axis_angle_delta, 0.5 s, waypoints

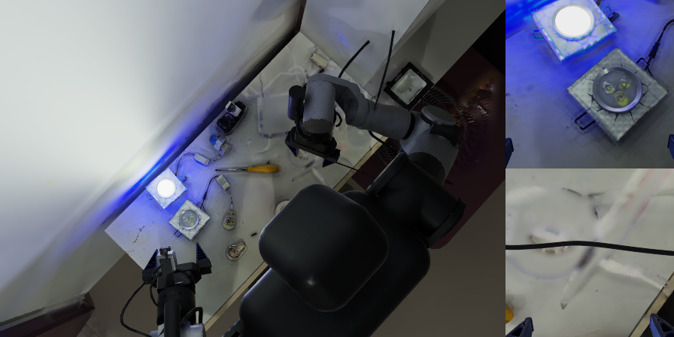R 181 -220 77, -20 15 -97, -93 -35 14, 76. L 272 194 103, 59 -46 -67, -60 -80 2, 103. Camera 156 30 1469, 9 -9 -99, -73 -68 0

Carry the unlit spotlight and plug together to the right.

right position: 2.3 7.1 -0.1; rotation: 0.63 0.38 0.68 8.9; gripper: 6.9
left position: 1.2 -0.6 -0.9; rotation: 0.23 0.19 -0.95 14.8
